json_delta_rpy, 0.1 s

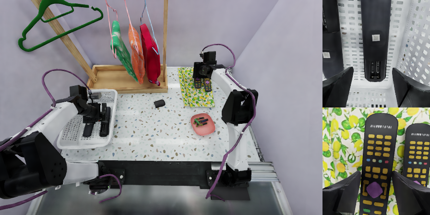R 634 -232 70, 72 2 -70, 2 -100 0, 51. L 279 380 67, 28 3 -96, 12 -99 0, 69. Camera 29 26 703, 47 0 -88, 1 -100 0

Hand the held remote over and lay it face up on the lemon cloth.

{"right": {"position": {"x": -0.3, "y": -0.2, "z": -0.4}, "rotation": {"roll": 0.1, "pitch": 0.0, "yaw": 0.2}, "grip": 0.12}, "left": {"grip": 0.79}}
